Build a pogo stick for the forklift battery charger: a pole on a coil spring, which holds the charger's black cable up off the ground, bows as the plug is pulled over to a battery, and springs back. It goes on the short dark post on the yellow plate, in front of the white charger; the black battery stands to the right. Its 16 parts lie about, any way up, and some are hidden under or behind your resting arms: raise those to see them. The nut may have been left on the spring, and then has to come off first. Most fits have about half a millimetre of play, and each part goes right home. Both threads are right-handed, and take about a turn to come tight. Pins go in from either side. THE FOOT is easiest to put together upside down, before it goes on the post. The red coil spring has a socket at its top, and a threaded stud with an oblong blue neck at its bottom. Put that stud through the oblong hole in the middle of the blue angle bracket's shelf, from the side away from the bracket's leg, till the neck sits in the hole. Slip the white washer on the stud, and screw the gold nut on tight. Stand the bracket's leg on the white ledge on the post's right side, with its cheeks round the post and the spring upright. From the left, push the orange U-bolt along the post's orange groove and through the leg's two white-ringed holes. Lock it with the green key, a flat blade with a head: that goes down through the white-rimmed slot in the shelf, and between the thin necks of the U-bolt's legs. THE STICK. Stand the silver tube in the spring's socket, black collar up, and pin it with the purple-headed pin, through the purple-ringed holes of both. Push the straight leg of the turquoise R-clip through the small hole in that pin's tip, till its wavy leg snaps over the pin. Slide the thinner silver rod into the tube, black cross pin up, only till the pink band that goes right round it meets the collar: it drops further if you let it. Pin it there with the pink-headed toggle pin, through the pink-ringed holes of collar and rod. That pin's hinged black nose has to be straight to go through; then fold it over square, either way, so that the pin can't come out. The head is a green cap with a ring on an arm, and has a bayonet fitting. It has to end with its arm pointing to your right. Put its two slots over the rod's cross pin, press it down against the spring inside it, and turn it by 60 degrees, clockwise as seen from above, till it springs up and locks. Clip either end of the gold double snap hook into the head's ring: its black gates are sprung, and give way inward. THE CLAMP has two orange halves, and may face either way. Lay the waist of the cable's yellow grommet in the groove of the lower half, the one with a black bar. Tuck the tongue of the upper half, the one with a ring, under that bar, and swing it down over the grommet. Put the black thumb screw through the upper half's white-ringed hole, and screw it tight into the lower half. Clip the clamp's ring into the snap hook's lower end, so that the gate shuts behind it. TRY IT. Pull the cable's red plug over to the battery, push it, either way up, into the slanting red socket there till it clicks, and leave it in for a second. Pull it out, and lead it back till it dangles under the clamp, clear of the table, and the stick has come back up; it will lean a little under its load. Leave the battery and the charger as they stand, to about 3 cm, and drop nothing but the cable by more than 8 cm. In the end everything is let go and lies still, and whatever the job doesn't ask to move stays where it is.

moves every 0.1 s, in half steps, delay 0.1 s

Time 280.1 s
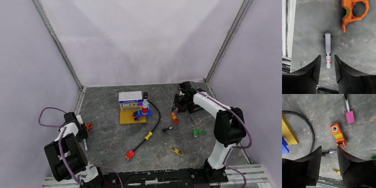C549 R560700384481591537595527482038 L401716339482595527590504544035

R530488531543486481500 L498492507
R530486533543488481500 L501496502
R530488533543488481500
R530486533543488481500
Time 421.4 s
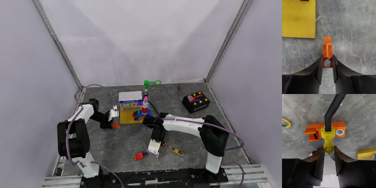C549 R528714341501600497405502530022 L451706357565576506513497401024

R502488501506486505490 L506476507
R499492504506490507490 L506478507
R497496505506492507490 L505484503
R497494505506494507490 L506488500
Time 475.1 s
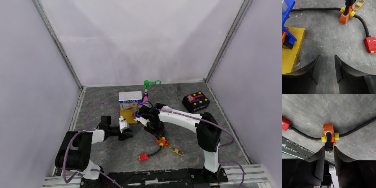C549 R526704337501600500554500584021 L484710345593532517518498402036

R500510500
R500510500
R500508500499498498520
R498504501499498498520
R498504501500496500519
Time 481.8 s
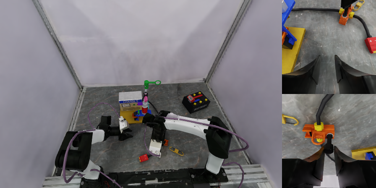C549 R525707337499600493404501529022 L484710345593532517518498402036

R498502509505608494490
R500502508504612493490
R502502508504616493490
R502502508504616493490
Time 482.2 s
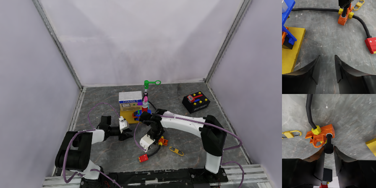C549 R525707338498600493427504569022 L484710345593532517518498402036

R505502509504618493490
R507502510504618493490
R509502510504620493490
R511502509504620493490
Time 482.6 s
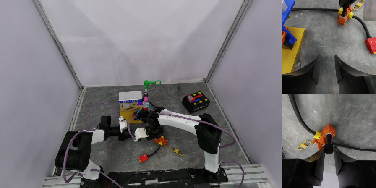C549 R524707338498600493464505593022 L484710345593532517518498402036

R510502507502620493490
R507502502502620493490
R503502495502618491490
R499502496504588493490
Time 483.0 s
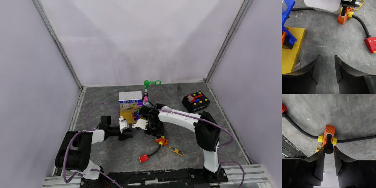C549 R526707339497600494523507597022 L484710345593532517518498402036

R498502499505558494490
R499502502505532494490
R500502506505520496490
R500502508505514496490
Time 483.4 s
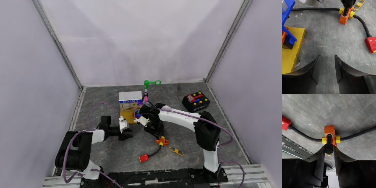C549 R525707337497600494548507587022 L484710345593532517518498402036

R502502508505510496490
R500502508505506496490
R500502508506504498490
R500502508
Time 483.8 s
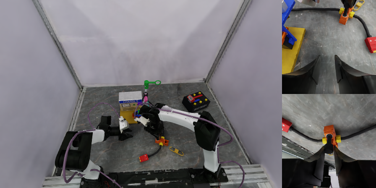C549 R525707337498600494552506585022 L484710345593532517518498402036

R502502506
R500502506
R500502506
R500502506
R502496501502498499519
R504492499502498499519
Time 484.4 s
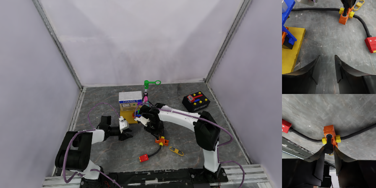C549 R525707337498600495554505584022 L484710345593532517518498402036

R504492499502498499518
R500492494
R496492485497486503500
R494492479497476503500
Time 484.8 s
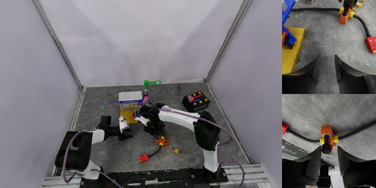C549 R526707339500600498554502584039 L484710345593532517518498402036

R495492476497446503500
R498492478496422501500
R500492477496402501500
R504492478496392499500
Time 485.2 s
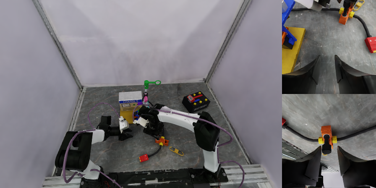C549 R526707339500600499536501593039 L484710345593532517518498402036

R509492481496390499500
R510488483496388499500
R508484485494386502500
R506482486494384502500
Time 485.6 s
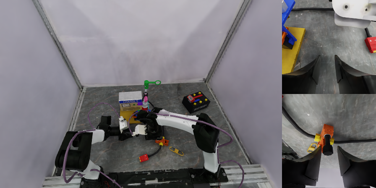C549 R526708338504600498488502599039 L484710345593532517518498402036

R506482486494384502500
R506486486496384501500
R504488484496384501500
R504488484496384501500
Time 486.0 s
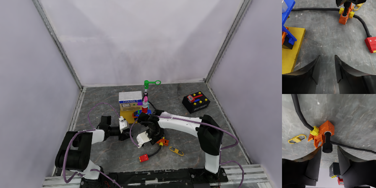C549 R527707339505600500442503581039 L484710345593532517518498402036

R494488487494384502500
R487488489494382502500
R486490487494412502500
R491494482494440500500
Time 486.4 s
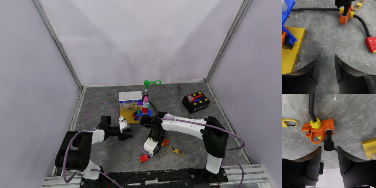C549 R527707340505600503410504543039 L484710345593532517518498402036

R496494478494466500500
R499494475494480502500
R503494474492486502500
R503494474492490502500
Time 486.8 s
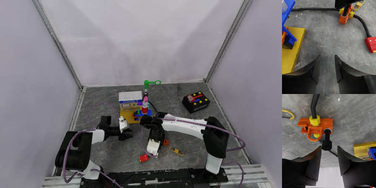C549 R526707341505600504404504528039 L484710345593532517518498402036

R504494476492492502500
R503494480494496502500
R502500485494498500500
R504502491
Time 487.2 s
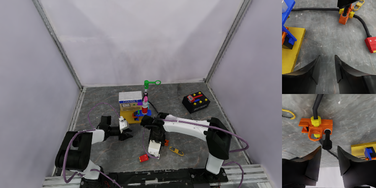C549 R525705339503600504403502524039 L484710345593532517518498402036

R505504494
R503504497
hold
hold
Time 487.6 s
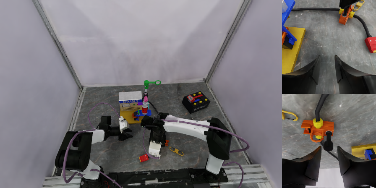C549 R526706338504600502403503524039 L484710345593532517518498402036

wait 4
R499500498497502505500
R498500494494502508500
R498500494494502508500
R497498497496500507500
R498496501498500507461
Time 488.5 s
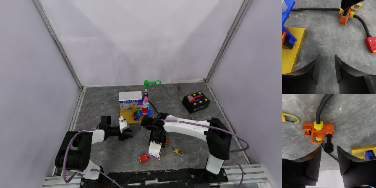C549 R526706336503600499403503524039 L484710345593532517518498402036

R499494502500500506461
R499494504502500506474
R501494504501500504479
R501494504501500504479
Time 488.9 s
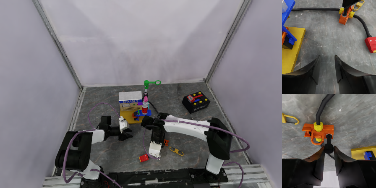C549 R525706336502600498403502523022 L484710345593532517518498402036

R499496504501500502479
hold
hold
R500504500
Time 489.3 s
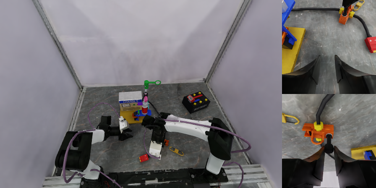C549 R526706336501600498403501523022 L484710345593532517518498402036

R500510500
R495510504502510499490
R487508506502522499490
R488506508500548500490
R488506510499574498490
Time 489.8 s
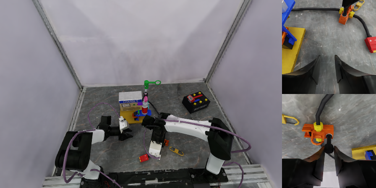C549 R526706336500600498404501527022 L484710345593532517518498402036

R488508510499592498490
R492510509499602496490
R496510507499606496490
R498508507499610496490
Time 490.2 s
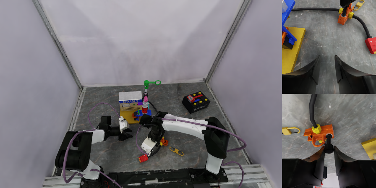C549 R525706337499600498420500560022 L484710345593532517518498402036

R500508508498612494490
R502508506498612494490
R502508506496612495490
R503508503498612494490
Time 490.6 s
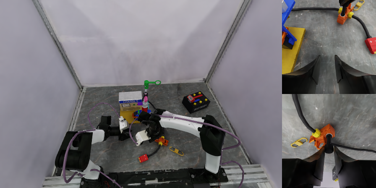C549 R525706338498600499458500591022 L484710345593532517518498402036

R501508502498612494490
R500510500496612495490
R496510495496610493490
R493510490496610493490
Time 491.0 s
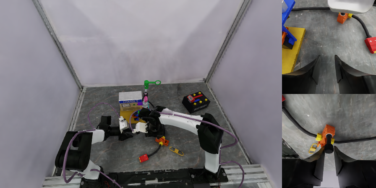C549 R526706339498600499506501600022 L484710345593532517518498402036

R491508490498582494490
R492508494498554494490
R491508498498530494490
R494508502498518494490
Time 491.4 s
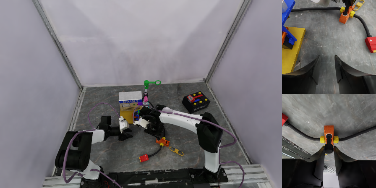C549 R526706337499600498540502592022 L484710345593532517518498402036

R493508504499512496490
R493508506499510496490
R493508506501508496490
R495508506
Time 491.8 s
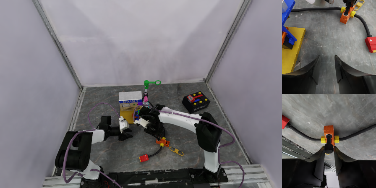C549 R526706336500600497545502589022 L484710345593532517518498402036

R495506504
R495506504
R495506504
R497506503
